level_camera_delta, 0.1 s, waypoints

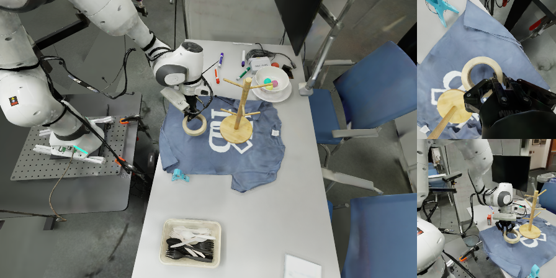R -98 770 502, -12 98 -17, -69 4 72, 20. Camera 856, 0 89 45, 100 0 0

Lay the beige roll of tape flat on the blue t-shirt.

R502548506503501503480
